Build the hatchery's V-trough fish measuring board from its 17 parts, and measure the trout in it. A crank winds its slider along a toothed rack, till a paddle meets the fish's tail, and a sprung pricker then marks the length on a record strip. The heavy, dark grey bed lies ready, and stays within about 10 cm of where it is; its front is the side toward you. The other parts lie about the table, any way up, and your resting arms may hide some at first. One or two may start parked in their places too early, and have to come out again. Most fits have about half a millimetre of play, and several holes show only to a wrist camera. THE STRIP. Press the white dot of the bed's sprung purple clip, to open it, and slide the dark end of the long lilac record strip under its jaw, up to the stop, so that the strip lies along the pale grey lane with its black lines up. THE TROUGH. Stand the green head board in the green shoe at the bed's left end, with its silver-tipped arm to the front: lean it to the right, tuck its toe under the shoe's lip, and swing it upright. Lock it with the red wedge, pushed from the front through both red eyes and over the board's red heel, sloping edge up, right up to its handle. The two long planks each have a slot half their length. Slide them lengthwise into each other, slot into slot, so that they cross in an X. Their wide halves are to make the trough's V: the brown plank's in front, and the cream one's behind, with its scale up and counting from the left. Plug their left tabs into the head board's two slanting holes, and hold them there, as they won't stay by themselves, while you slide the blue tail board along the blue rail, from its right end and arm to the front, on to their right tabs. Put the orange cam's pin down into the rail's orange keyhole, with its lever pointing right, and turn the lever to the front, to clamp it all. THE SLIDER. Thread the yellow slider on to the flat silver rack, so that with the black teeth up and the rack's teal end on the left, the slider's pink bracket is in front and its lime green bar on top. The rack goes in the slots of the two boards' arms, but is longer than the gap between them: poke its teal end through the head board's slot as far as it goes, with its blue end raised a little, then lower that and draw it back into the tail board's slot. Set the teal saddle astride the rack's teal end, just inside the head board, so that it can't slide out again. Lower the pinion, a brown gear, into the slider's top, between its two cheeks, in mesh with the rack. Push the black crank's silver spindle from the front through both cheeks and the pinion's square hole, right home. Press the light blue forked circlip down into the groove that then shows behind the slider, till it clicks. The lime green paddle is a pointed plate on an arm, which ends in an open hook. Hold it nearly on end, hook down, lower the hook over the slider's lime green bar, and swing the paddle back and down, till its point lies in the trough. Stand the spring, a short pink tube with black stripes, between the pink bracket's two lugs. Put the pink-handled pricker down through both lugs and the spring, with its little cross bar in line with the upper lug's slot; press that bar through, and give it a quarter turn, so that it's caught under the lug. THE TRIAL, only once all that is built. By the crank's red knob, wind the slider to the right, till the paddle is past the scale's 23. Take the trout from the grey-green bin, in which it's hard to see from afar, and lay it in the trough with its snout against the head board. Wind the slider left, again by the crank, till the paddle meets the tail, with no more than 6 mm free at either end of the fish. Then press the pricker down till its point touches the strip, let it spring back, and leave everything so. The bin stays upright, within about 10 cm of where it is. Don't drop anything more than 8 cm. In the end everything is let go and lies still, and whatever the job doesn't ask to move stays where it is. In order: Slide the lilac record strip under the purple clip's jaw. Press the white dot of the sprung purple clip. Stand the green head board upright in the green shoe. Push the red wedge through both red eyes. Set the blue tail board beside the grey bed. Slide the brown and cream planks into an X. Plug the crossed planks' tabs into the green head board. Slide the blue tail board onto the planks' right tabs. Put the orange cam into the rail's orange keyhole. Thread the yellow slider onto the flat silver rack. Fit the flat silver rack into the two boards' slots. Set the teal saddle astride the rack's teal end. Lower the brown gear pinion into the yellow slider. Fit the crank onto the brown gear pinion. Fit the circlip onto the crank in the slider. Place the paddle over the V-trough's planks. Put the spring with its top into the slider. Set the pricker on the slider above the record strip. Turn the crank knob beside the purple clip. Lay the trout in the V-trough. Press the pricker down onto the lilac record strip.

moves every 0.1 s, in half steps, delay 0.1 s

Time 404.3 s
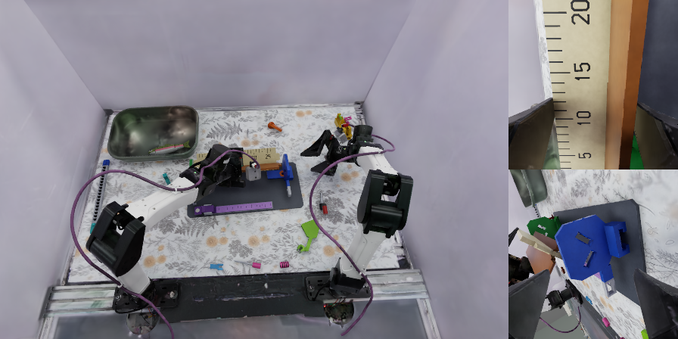C561 R552717380425554538552584483094 L483711372545564563509567426080

R520502507511486525500 L502494502
R518496511511488523500 L502494502
R516496511509490520500 L500496500
R514498507505492520500
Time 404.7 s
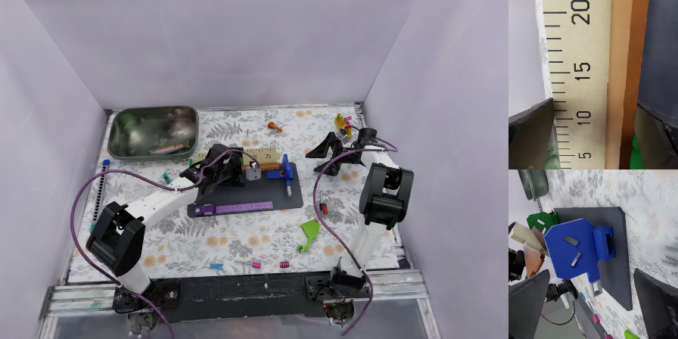C561 R556720382421549536548587489094 L483711372545564563509567426080

R512496505505494518500
R512494507505494518500
R512496507503496518500
R512496509503496518500
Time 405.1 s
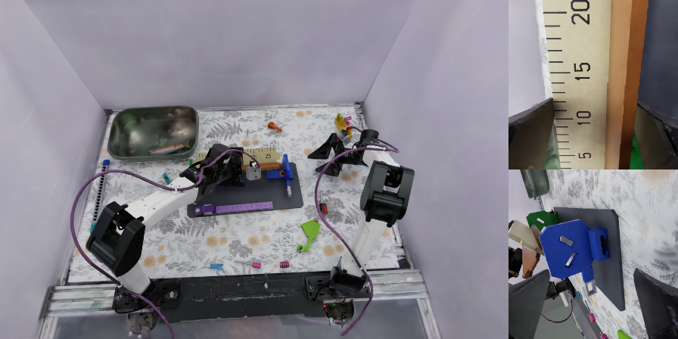C561 R558722382419546536546588491094 L483711372545563563509567426080

R508494504503496518500
R504490502503496516500
R502484502503496516500
R500484502501496516500
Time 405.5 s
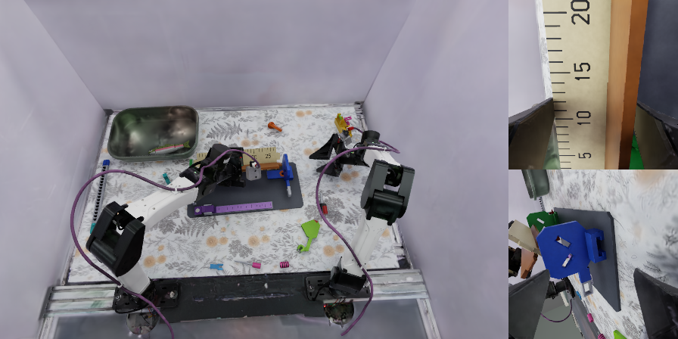C561 R559724383419545536545589491094 L483711372545563563509567426080

R500484502501496516500
R502484502501496514500
R500488500501496514500
R498490498500498510500
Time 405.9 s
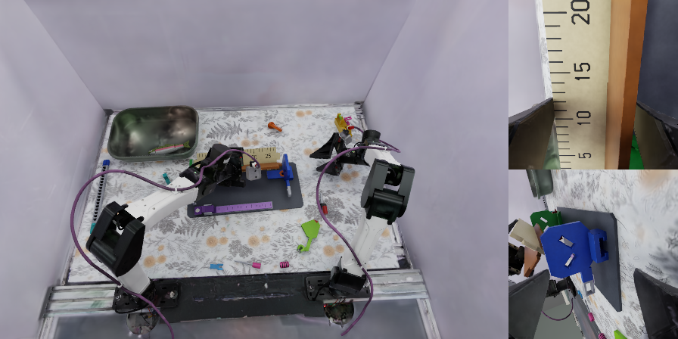C561 R560723384417543536543590492094 L483711372545563563509567426080

R496492498500498508500
R496494498
hold
hold
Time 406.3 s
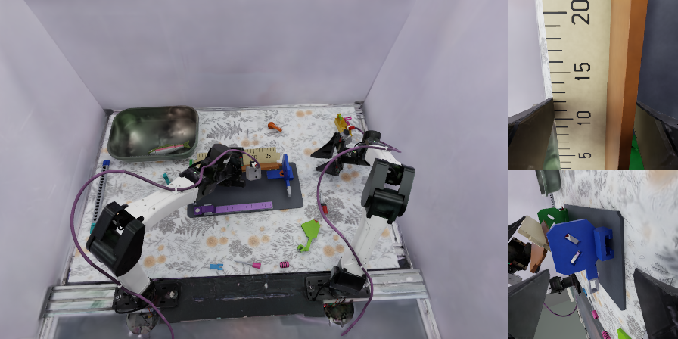C561 R560721383415539535539592493094 L483711372545563563509567426080

hold
hold
hold
L502496502
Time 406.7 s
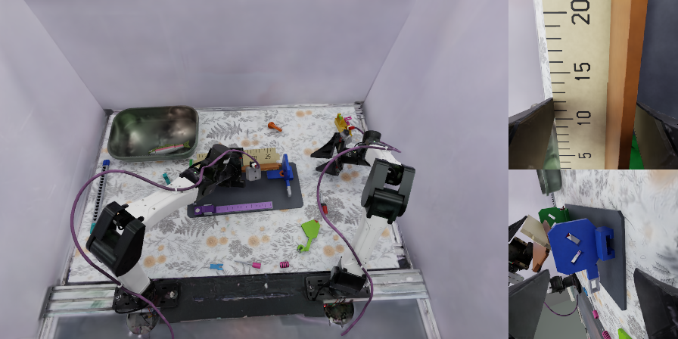C561 R559721383415539535539592493094 L483711372545564563508567426080

L502496502
L504504508504500496490
L505514514508500496490
L505534512508500496490
L506548510506502498490
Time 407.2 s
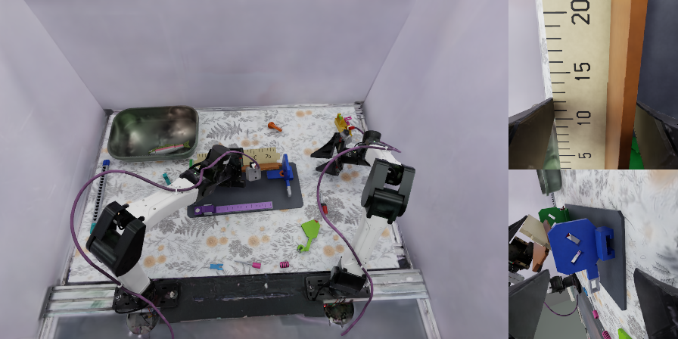C561 R559721383415539535539592493094 L483712372545562564509568427080

L504544510
L506550510
L506552508
L504556506498500502490
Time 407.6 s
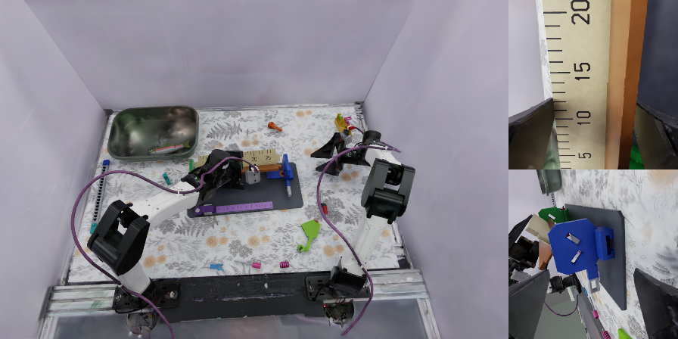C561 R559721383415539535539592493094 L483715372546560566510570429080

L502556504
L502544504
L500538502
L496538502496500504490
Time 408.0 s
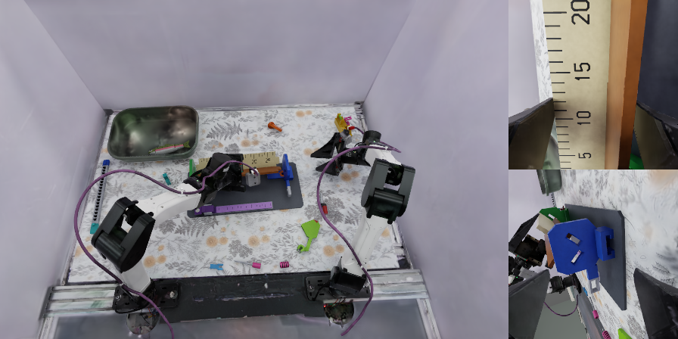C561 R559721383415539535539592493094 L483720372546560565510570429080

L492542502494500504490
L490544500494500506490
L490546502494500506490
L490542502494500504490
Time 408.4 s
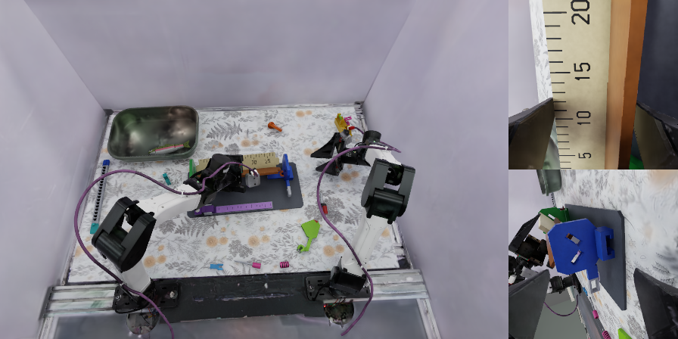C561 R560721383415539535539592493094 L483721372546560565510570429080

L492538504494500504490
L492532504494500504490
L496530504496500504490
L496530504496500504490
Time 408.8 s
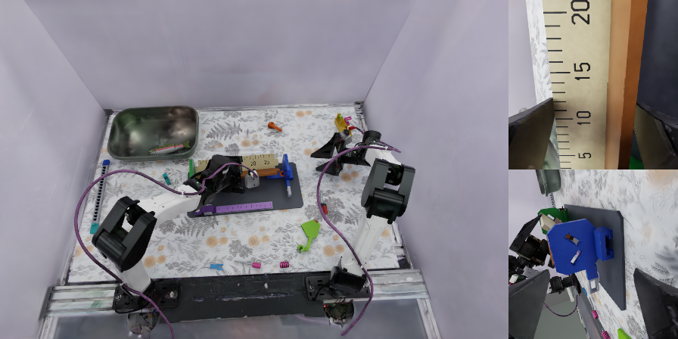C561 R560721383415539535539592493094 L482722372546560565510570429080

L496530504496500504490
L496528504496500504490
L496518502
L498506502
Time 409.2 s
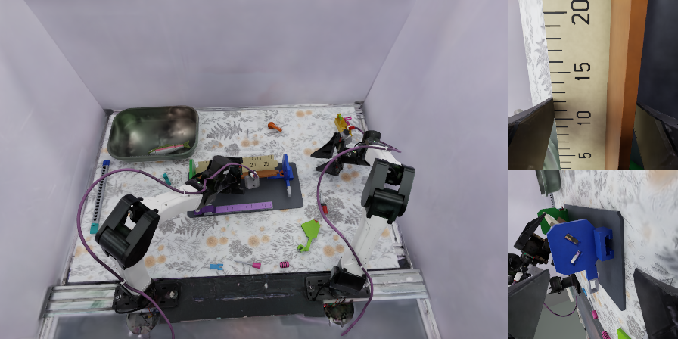C561 R560721383415539535539592493094 L482726372545562564509568428080

hold
L502496500
L502496498
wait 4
L498496498498502498490
L496494498
L490494500
L484494499
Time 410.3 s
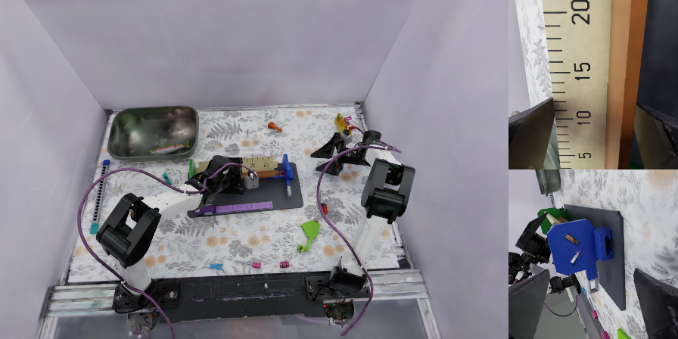C561 R560721383415539535539592493094 L482726372546562563509568427080

L482486503506500500490
L482478507512498501490
L482486497506498500490
L480494489498498502490
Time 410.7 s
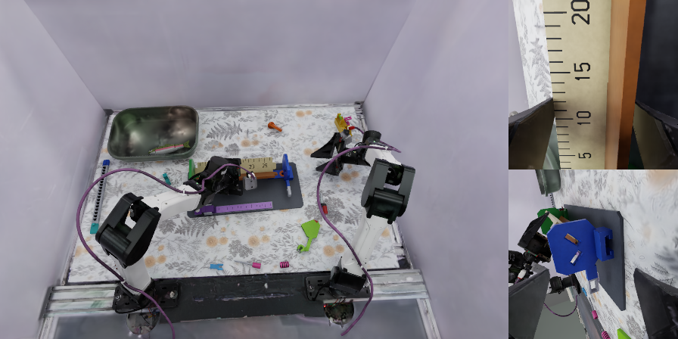C561 R560721383415539535539592493094 L481727372547562563508568427080

L481498487496498502490
L480492495492496502490
L480486503488494501490
L482478509498494502490
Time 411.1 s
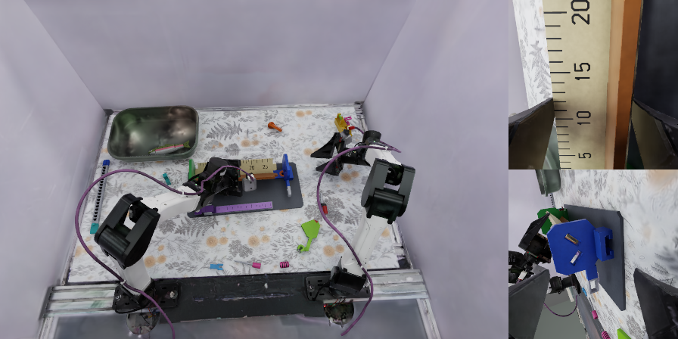C561 R560721383415539535539592493094 L481728371548562562507568427080

L483470515510492502490
L481474511510492502490
L478480507506492502490
L474486503502492502490
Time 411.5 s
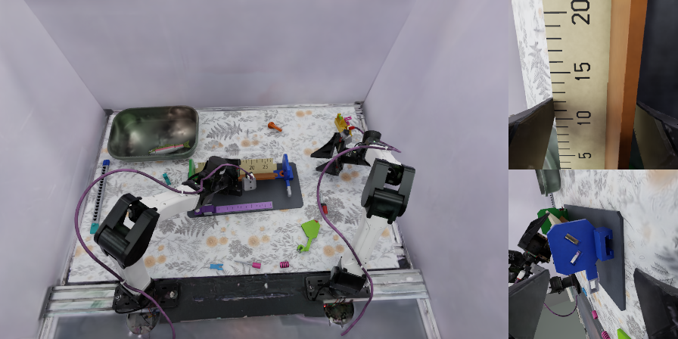C561 R560721383415539535539592493094 L481727371549562561507567426080

L474488501500492502490
L474488501500492504490
L476488503500492504490
L474488503500492504490
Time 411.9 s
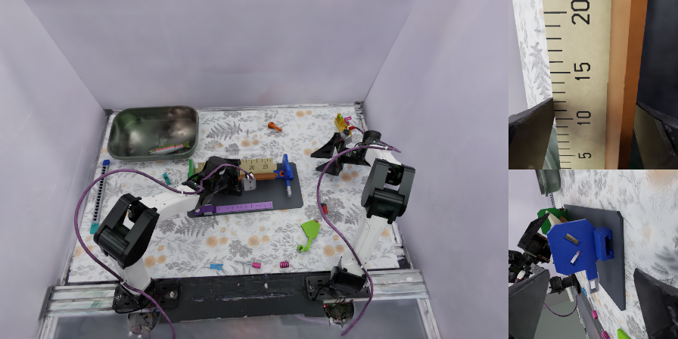C561 R560721383415539535539592493094 L481727371549562561507567426080

L474488503500492504490
L476488501500492504490
L476488503500492504490
L476492503500492504490
L476498503500492506490
L478504503500492506490
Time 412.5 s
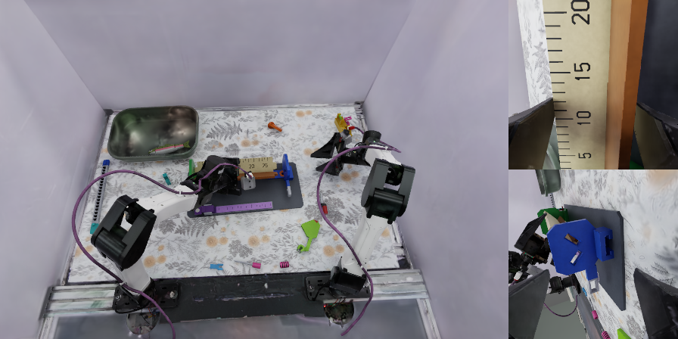C561 R560721383415539535539592493094 L480725371549561562508568427080

L490510502
L494510500
L494510500
L494510500
L494510500
L494508500
L494508500
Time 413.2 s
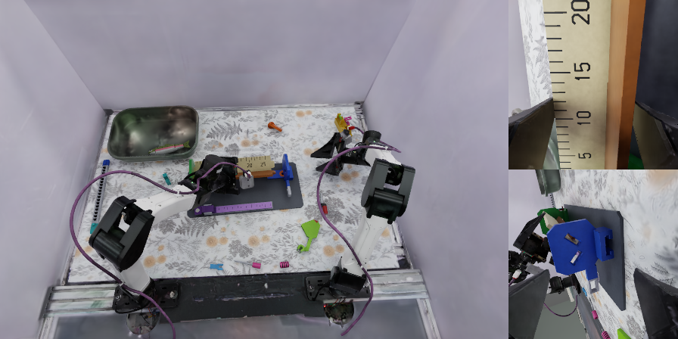C561 R560721383415539535539592493094 L479724371548561563509568427080

L494508502
L494508500
L496508500
L494508500
L494508500
L496506500
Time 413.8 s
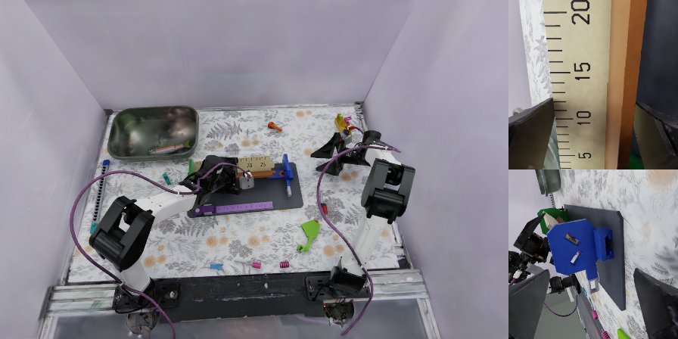C561 R560721383415539535539592493094 L479725371548561563509568427080

L496506500
L496508500
L496506500
L496506500
L496506500
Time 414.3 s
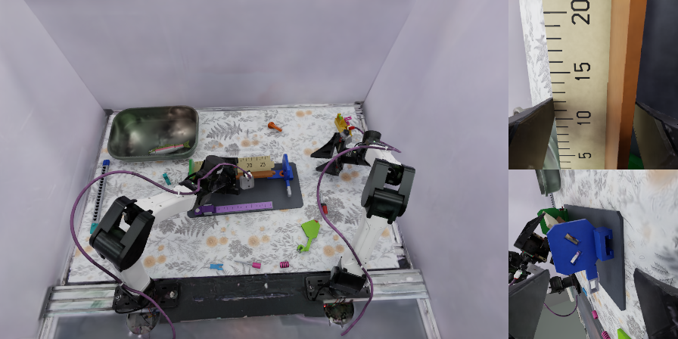C561 R560722383415539535539592493094 L479725372547561563509568428080

L496506500
L496506500
R472494501502494498460 L498508500
R444490501502488498460 L498508498498498504490
R422500496502482498460 L500510500
R412510494504480498460 L500510500
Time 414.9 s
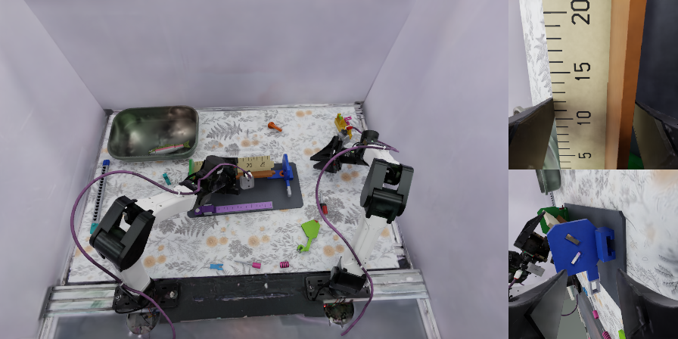C561 R556722383414539533539592493053 L478725372546562564509569428080

R426516493504484498460 L508506498496500502490
R458514498504492498465 L510506498
R472516503504496498484 L510506498
R480518507504498498494 L510504498
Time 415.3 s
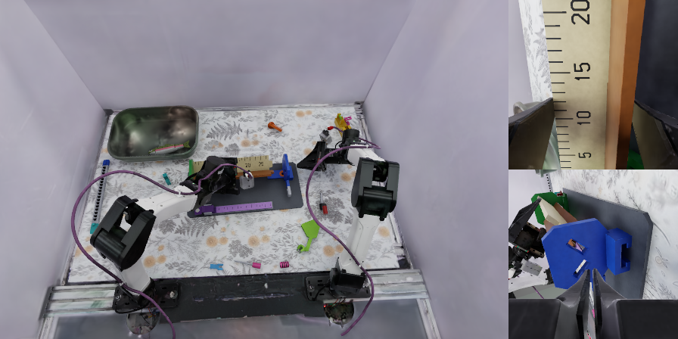C561 R544724381411539524539592497003 L477725372544562565509569428080

R476522505 L510504498
R480518505 L510504498
R480520501 L510502496
R486518501 L510502496
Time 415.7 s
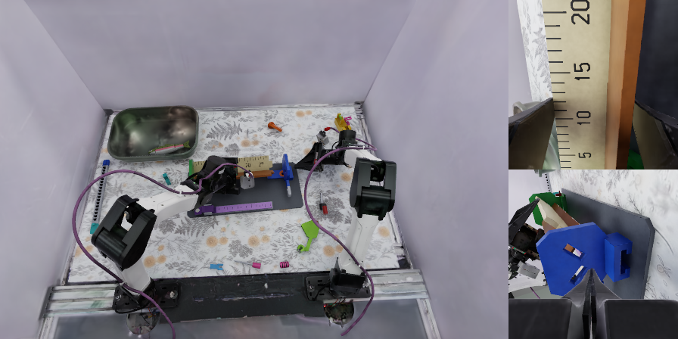C561 R541725381411538524539592498000 L477726372543563565508569428080

R486520499500500498500 L508500496
R484516501 L508500496
R484514501500498498500 L508500496
R484516501 L508500496
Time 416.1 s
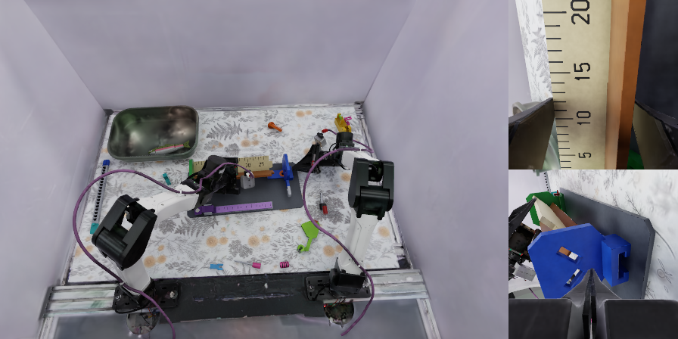C561 R539727380411538523539592498000 L477726372542563565508568427080

R490514502 L508500496
R494514502 L508500496
R498512502 L508500496
R498510504 L508500496
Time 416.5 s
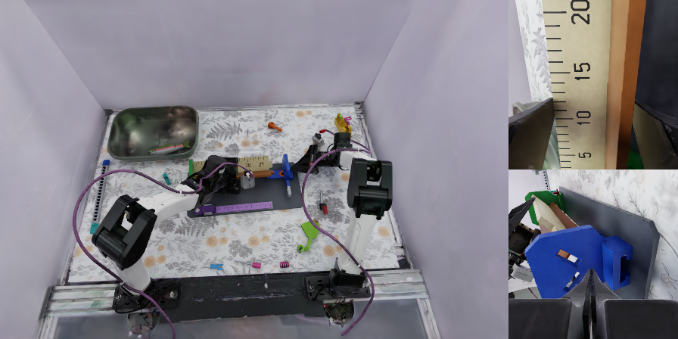C561 R538728380411538523539592498000 L477726372542563565508568427080

R498510504 L508500496
R498510504 L508500496
R498510502 L506500496
R498508502 L508500496
R500504502 L506500498
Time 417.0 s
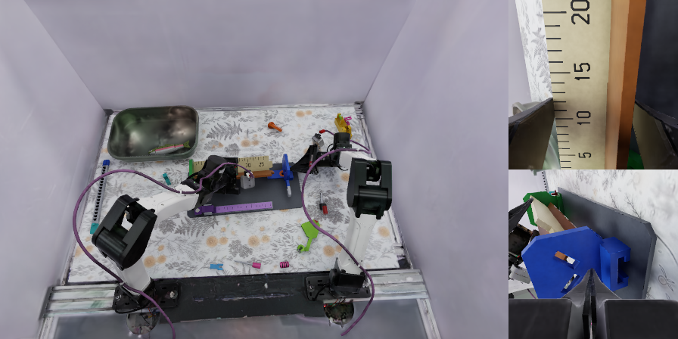C561 R538729380411539523540592498000 L477726372542564565508568427080

L506500496
L506500498
L504500498
L504500498
L504500498
L504500498
L504500498
L504500498
hold
L504500498
L504500498
hold
R494498506 L502498500
R487498511502502500500 L498498500500502496490
R474498509
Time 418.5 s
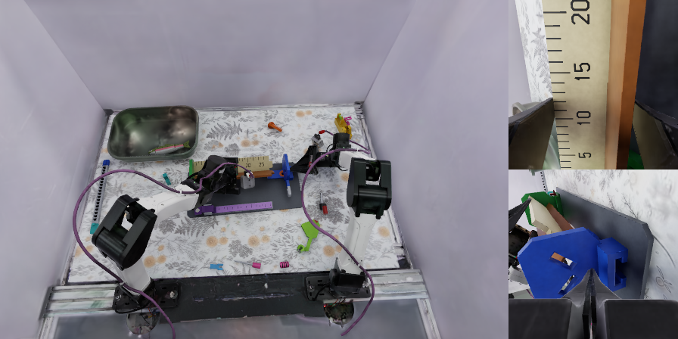C561 R537729380411539523540592498000 L478726372543564564508568427080

R464498506
R458500500
R462502494
R462498492
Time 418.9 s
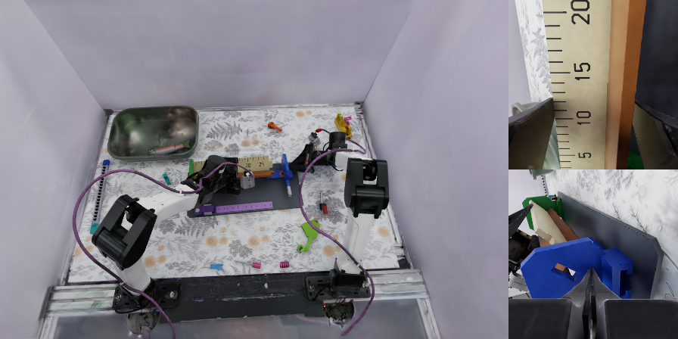C561 R534730382411539524540592498000 L477726372543564564508568427080

R457494486
R453492482
R447490478500492502500
R443488475500490502500
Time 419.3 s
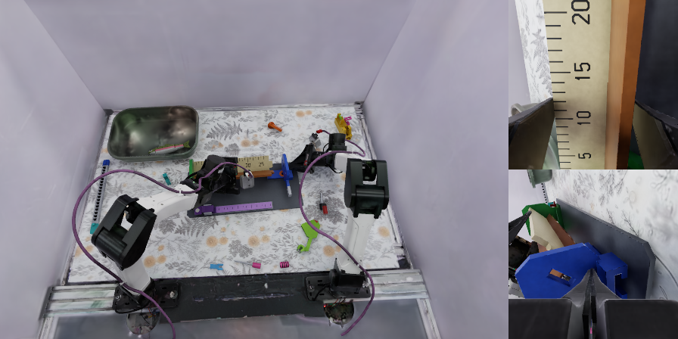C561 R534731383412540527540591496000 L477726372544563564508568427080

R437488473500488502500
R439488471502488502500
R439486471502486502500
R439486469502486502500
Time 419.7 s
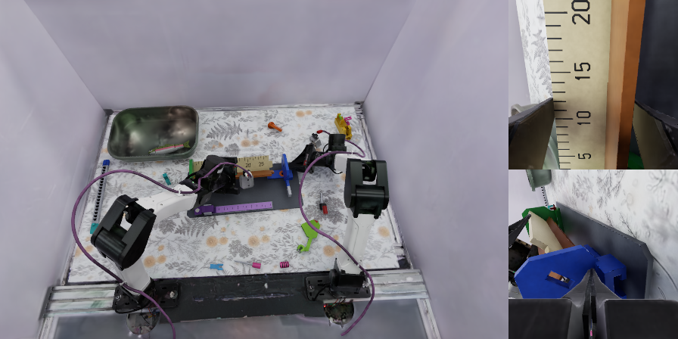C561 R534731383413540529540591495000 L477726372545563564509568427080

R439486469500486502500
R439486469500486502500
R439486469502484502500
R439486469502484504500
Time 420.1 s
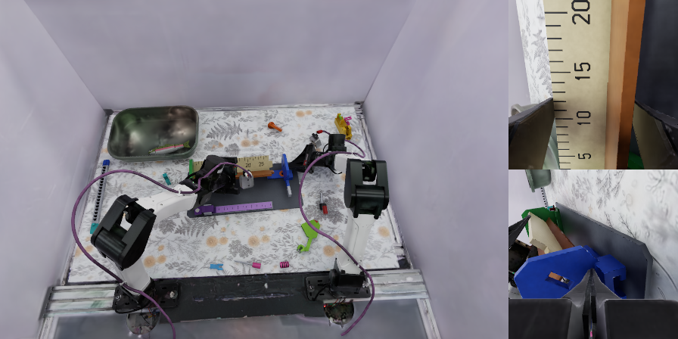C561 R534731383413541529541591494000 L477726372545563564509568427080

R439486469502484504500
R439484469502484504500
R439484469502484504500
R439486469502484504500
R439484469502484504500
R439484469502484504500
R500500500500500500500
hold
R496500498
R494498498
R504496494 L500498500500502500490
R514496493 L500498498
R527494489
R533490485
R541488486
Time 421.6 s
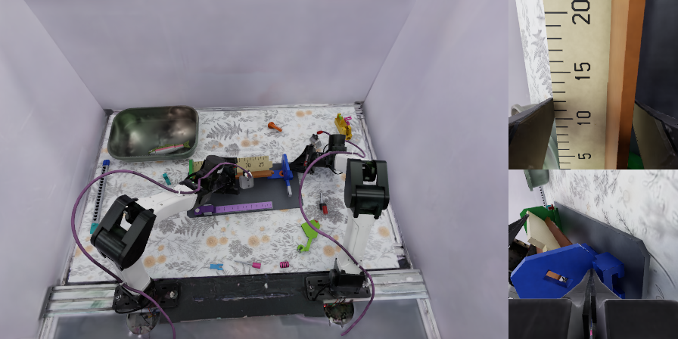C561 R535732382414542528541591494000 L477726372545563564508568427080

R541486488
R531484487504494502500
R521490485506492504500
R513496483504488504500
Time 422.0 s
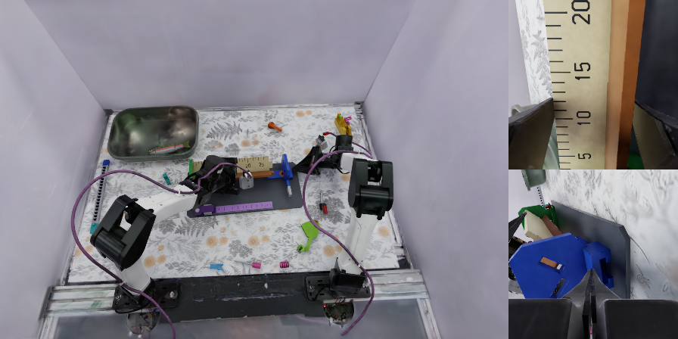C561 R541732382414543529543590493000 L477726372545563564508568427080

R507502478504488506500
R505502482502490506500
R507502484502490508500
R509502488502492508500
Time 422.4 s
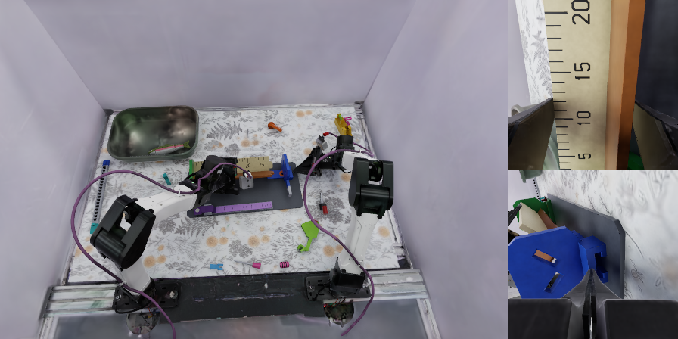C561 R542733380413543526543590496000 L477726372545563563508568427080

R510502492502492508500
R508500490500494508500
R506494492500496508500
R502490492502496508500
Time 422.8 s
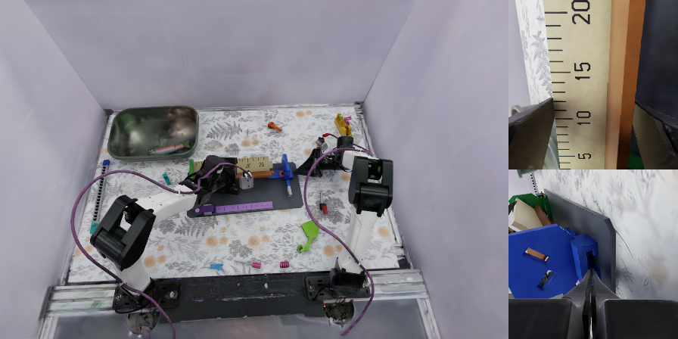C561 R543735380413542523543590497000 L477726372545563563508568427080

R502488494502496508500
R502488494502498508500
R502488494502498508500
R502490494500498506500
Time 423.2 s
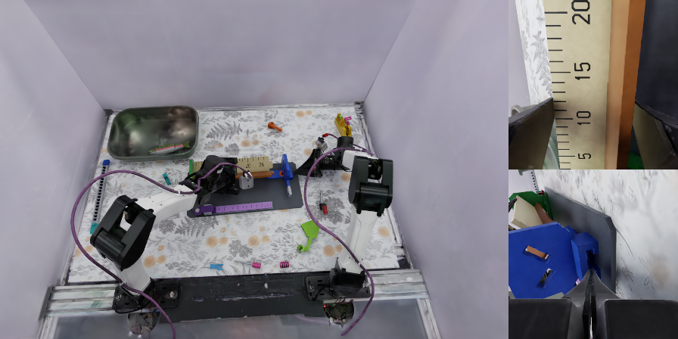C561 R543735379412541523542591498000 L477726372545563563508568427080

R500494494
R500496496
hold
hold
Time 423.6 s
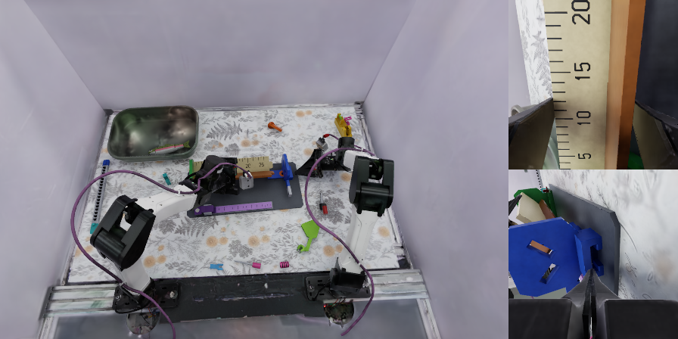C561 R543734378411539522540592498000 L477726372545563563508568427080

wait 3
R494502504 L500498500500500498490
R490500508
R486500509
R483500511500502500500
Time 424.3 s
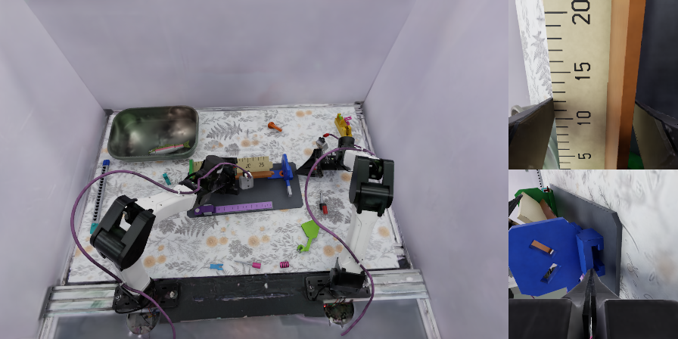C561 R543733379411539522540592498000 L477726372546563563508568427080

R481500511
R478500509
R474502505
R474502501
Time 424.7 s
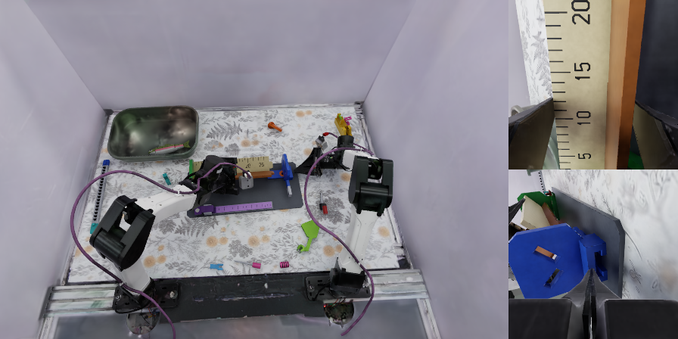C561 R542733380411539523539592498000 L477726372546563563508568427080

R470504499
R464504492
R462504490
R460502490
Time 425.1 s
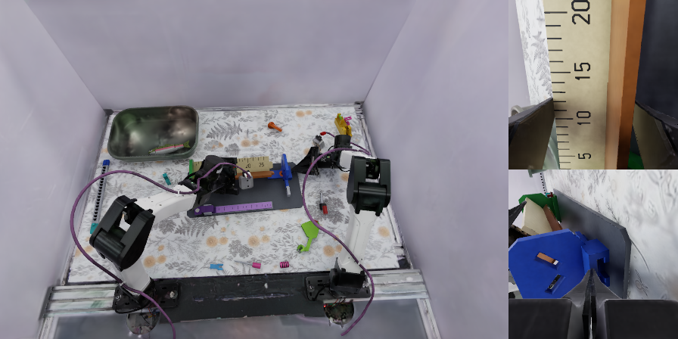C561 R539733381410538523538592498000 L477726372546563563508568427080

R466496494
R470494497504502496500
R474492497504504494500
R476490497504502494500
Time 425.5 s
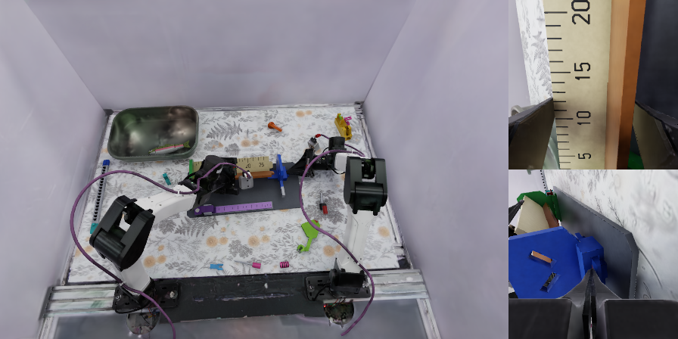C561 R535735379410537521537593496000 L477725372546563563508568427080

R476490495504502494500
R480490497504502494500
R486492499504504492500
R490490500504504492500
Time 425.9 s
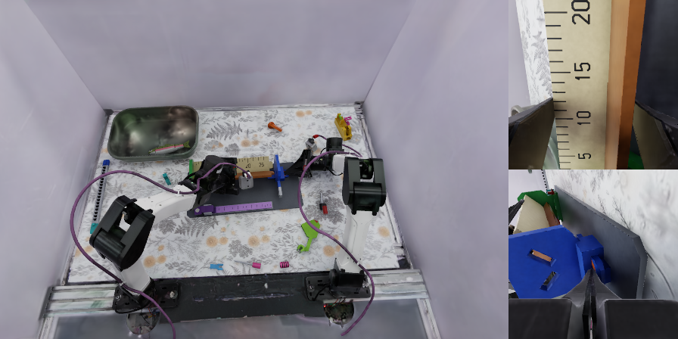C561 R533735379409536521536593496000 L477725372546562563508568427080

R490490500504502492500
R492490500506502492500
R492490500506502492500
R492490500504502494500
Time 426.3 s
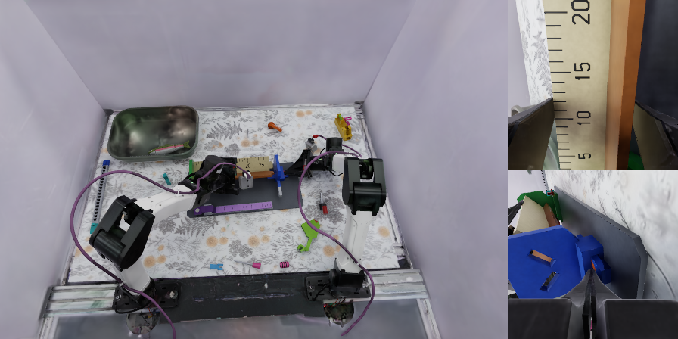C561 R532735379410537521537593496000 L477725372546562563508568427080

R496492502
R500496504
hold
R502504500
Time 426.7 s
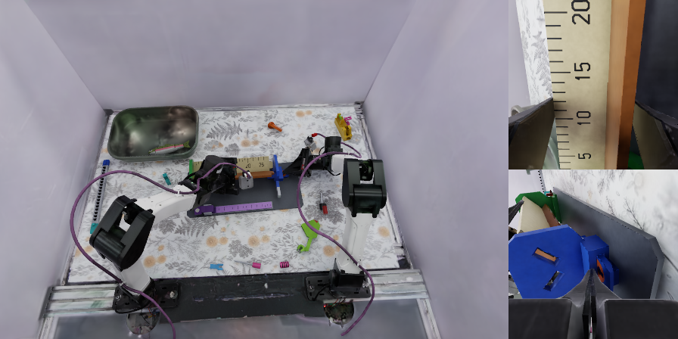C561 R531733379411539522539592498000 L477725372546562563508568427080

hold
hold
hold
hold
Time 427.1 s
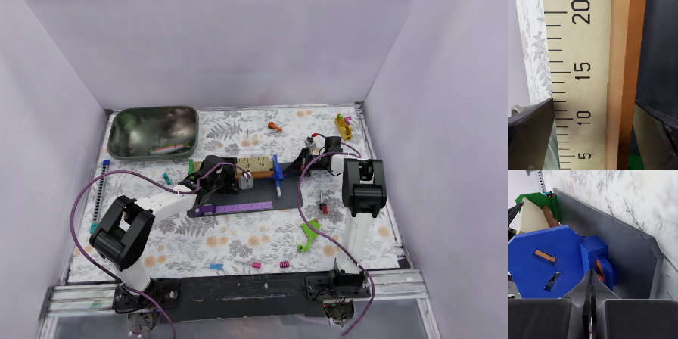C561 R531733379411539523539592498000 L477725372546562563508568427080

R498502500
R494502500
R490502500
R486502499
R482502497
R480502497
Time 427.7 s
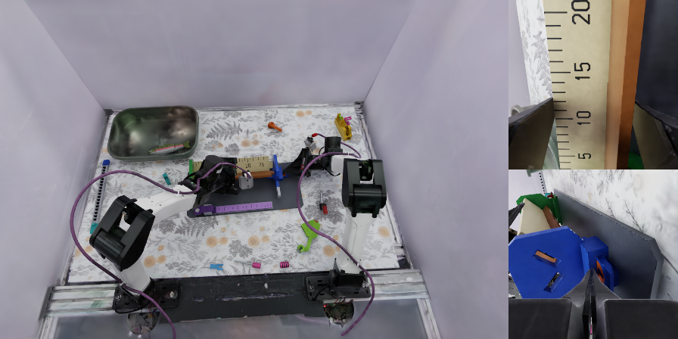C561 R531733379411539523539592497000 L477725372546562563508568427080

R480500497
R480500497
R486498497
R488498497
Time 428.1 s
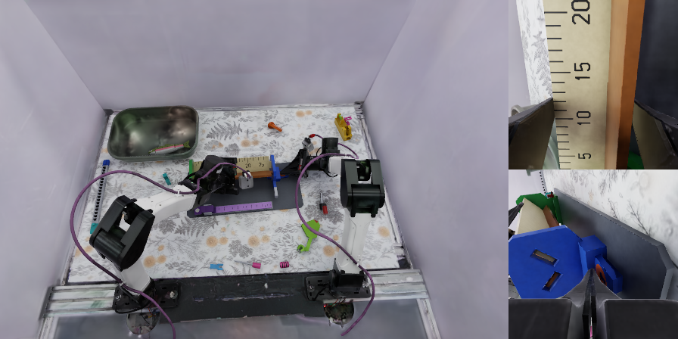C561 R529734379410538523539592497000 L477725372546562563508568427080

R490498500
R490498500
R490498498
R490498498
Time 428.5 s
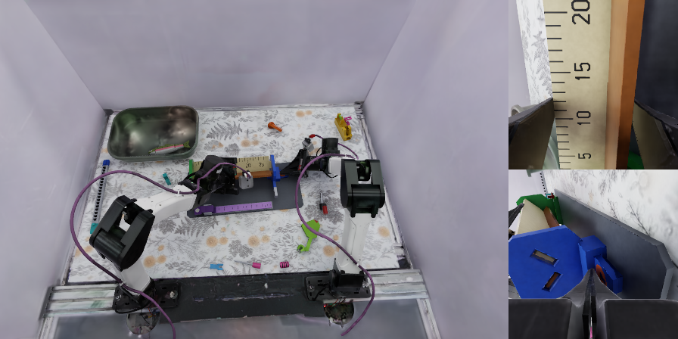C561 R529734379410538523538592496000 L477725372546562563509568427080

R490498498
R492498500
R492498498
R492498498
